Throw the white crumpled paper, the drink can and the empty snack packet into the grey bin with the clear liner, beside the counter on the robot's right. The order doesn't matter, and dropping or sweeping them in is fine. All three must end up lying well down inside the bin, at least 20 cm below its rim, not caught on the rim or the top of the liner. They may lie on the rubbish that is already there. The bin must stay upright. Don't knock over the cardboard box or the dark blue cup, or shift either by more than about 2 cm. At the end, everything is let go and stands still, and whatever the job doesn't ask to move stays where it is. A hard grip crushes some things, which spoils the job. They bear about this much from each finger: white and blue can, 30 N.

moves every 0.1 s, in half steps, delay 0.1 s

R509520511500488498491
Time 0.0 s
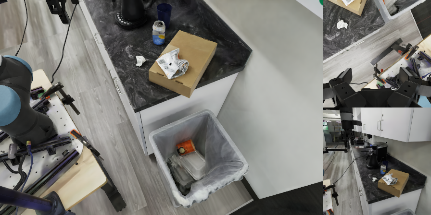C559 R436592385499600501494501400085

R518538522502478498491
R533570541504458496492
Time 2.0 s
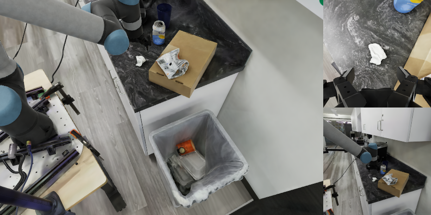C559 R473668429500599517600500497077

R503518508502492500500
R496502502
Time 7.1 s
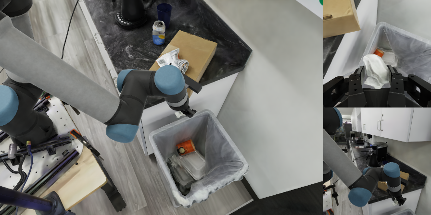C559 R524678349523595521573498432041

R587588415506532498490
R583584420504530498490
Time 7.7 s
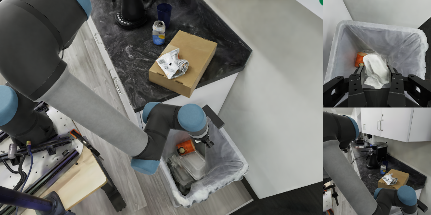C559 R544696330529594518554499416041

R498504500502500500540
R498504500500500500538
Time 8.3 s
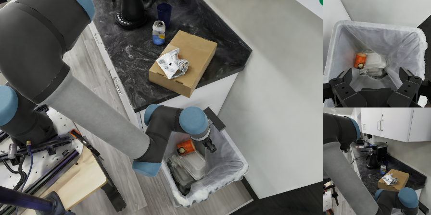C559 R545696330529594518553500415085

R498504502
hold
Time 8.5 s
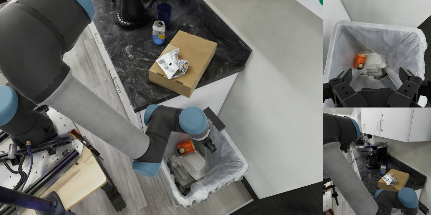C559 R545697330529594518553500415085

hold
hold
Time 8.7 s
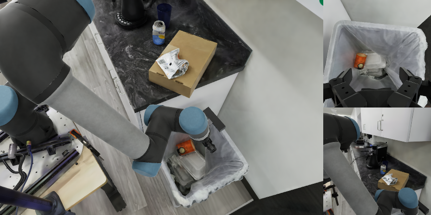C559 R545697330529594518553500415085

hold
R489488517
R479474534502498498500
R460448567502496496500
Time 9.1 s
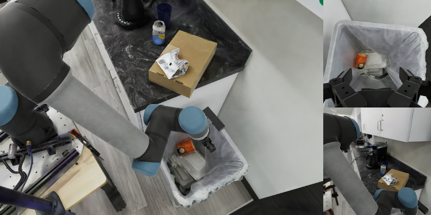C559 R544696331529594519553500415085

R453430586502496494500
R441414606502496494500
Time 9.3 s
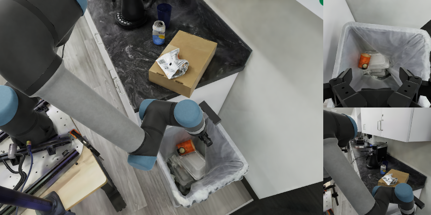C559 R540692337530593520554501416085

R441410608505496492500
R439410613505496492500
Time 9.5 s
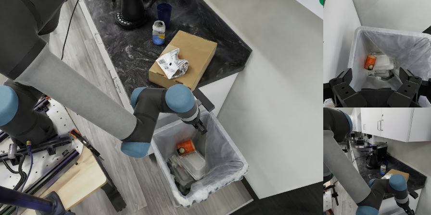C559 R534685347531593521555501417085

R441412616505496492500
R442418622505494492500
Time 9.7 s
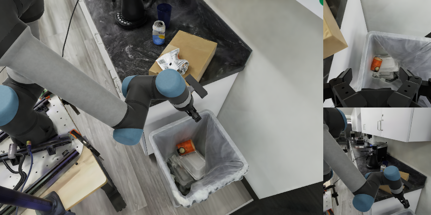C559 R529678357532592523556501417085

R442426624505494492500
R445434630505494492500
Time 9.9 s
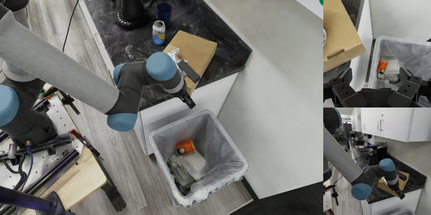C559 R523671368533591525558501418085

R445440634505496492500
R449448638505496492500
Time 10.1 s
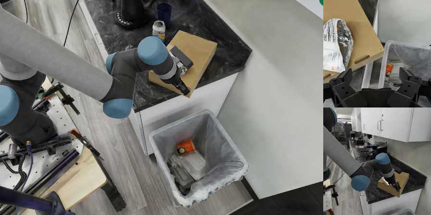C559 R518666379535590527559501419085

R449454640505496492500
R455462641505494492500
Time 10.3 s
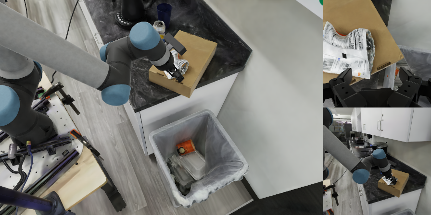C559 R513662392536589528560501420085

R456468643505494492500
R460474647505494492500
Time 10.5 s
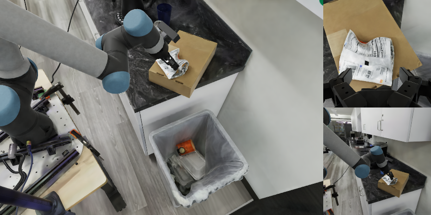C559 R509659405537588530561501421085

R462480649504496494500
R462484649504496494500
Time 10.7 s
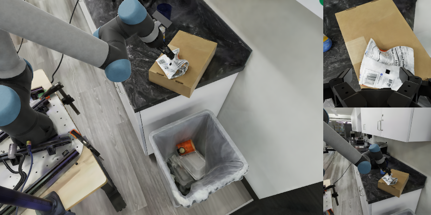C559 R505657418538587532563501422085

R464486648505496492500
R464486648505496492500
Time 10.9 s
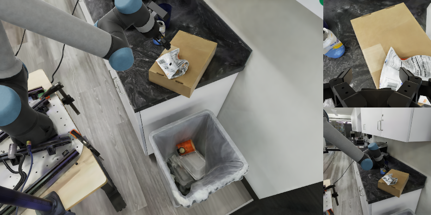C559 R502656431539586533564501423085

R464486650505496492500
R464486644504496494500
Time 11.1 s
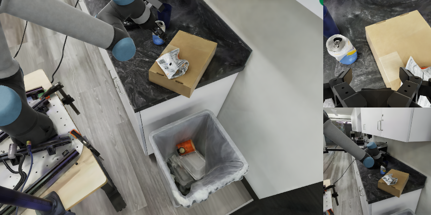C559 R498656444541584535565501424085

R467486636504496494500
R476488604502496496500
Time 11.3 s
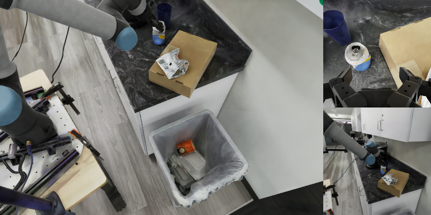C559 R495655457541583537566500425085

R481490581502496496500
R493494540
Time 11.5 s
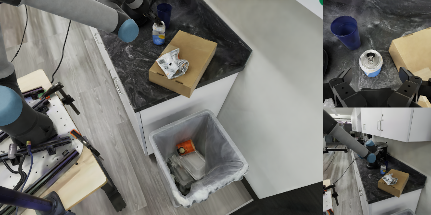C559 R492654466542583538567500425085

R499496518
R502496502
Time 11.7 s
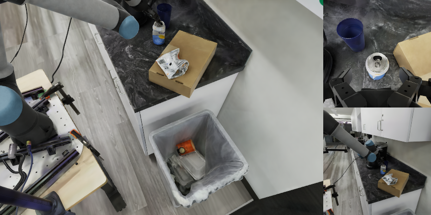C559 R491654470542582538567500426085

R502496502
R502496500
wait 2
R508516503
R514536505
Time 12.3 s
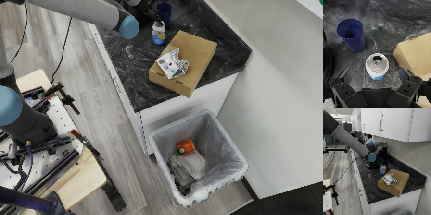C559 R492654470542582538567500426085

R525560514
R531568519
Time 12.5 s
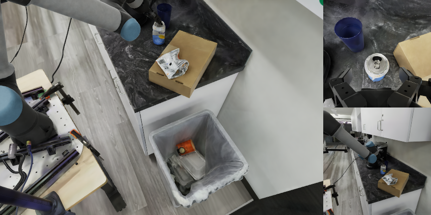C559 R493658471542582538567500426085

R528560520
R523546518
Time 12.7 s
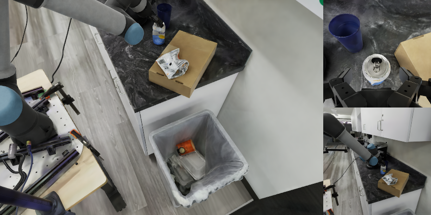C559 R496664473542582538567500426085

R517532513
R515528513
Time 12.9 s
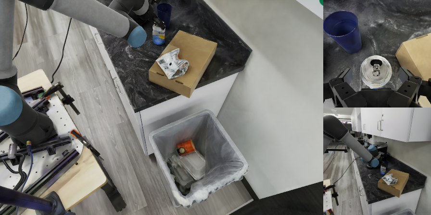C559 R498667474542582538567500426085

R509518509500500500477
R505512506500500500477
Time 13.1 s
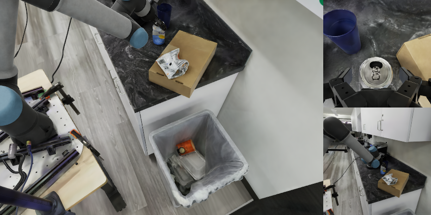C559 R499670475542582538567500426084

R500504502500500500478
R500502500500500500492
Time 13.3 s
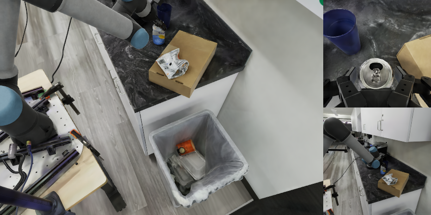C559 R499670476542582539567500426066

R498500500
hold
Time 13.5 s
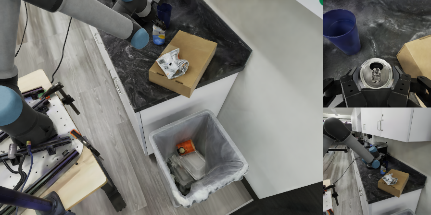C559 R500670476543582539567500426062

R496480498
R494462496
R487432489
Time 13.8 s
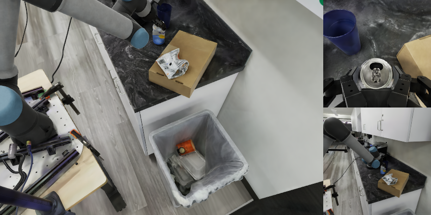C559 R499669475542582539567500426062

R479416482
R466402469
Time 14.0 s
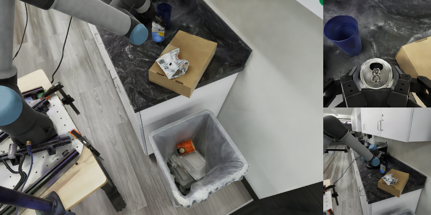C559 R498663475542582538567500426062

R459400463
R461414461
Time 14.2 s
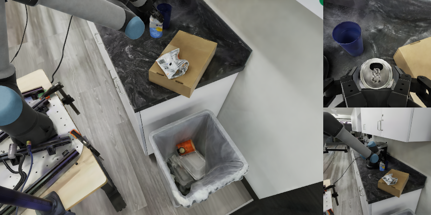C559 R495654472542582538567500426062

R467428467
R482462480
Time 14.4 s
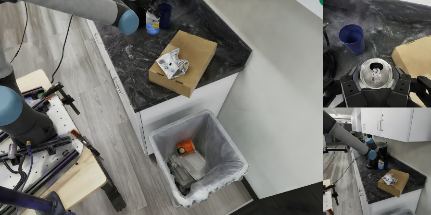C559 R492647469542582539567500426062

R491482489
R498498496
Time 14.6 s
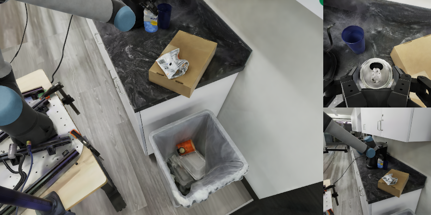C559 R490643468542582539567500426062

R498498496
hold
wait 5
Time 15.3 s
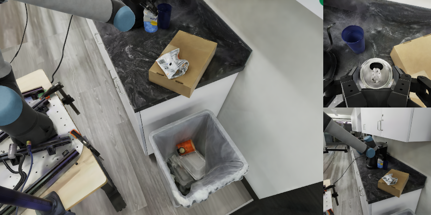C559 R490643467542582539567500426062

R502500478
R502498456
R503496414
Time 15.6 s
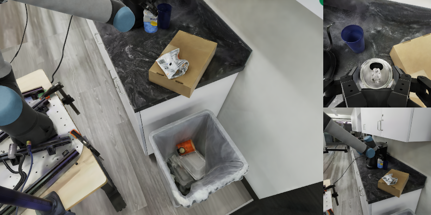C559 R490643465542582538567500426062

R503494390498498502500
R503492366
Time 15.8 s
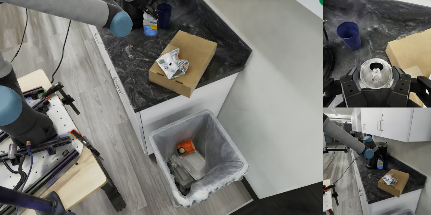C559 R490643457542582538567500426062

R503492360496498504500
R504492356
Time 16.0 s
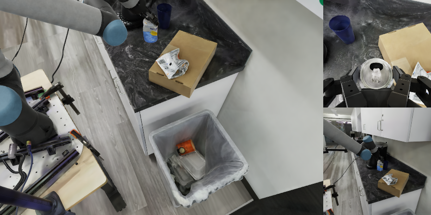C559 R490642445541583538568500427062

R504494354498498504500
R508498356498498502500
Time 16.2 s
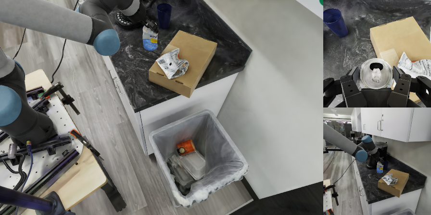C559 R491642432540584537568500427062

R512500354498498504500
R522510357496498504500
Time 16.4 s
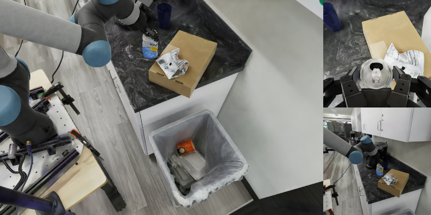C559 R491642419539584537569500427062

R528516358
R537528365496496502500
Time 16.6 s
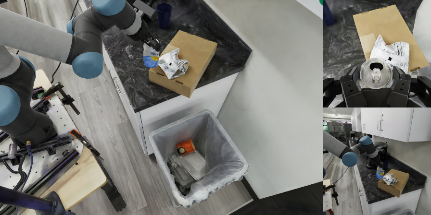C559 R493642406538585536569500428062

R543534367498498504500
R554544374496496504500
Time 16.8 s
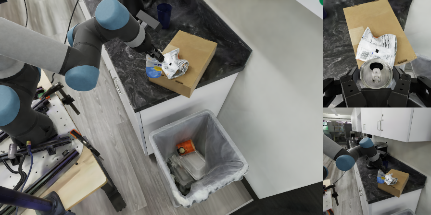C559 R497645393537586536570500428062

R562552379
R573560388496498504500
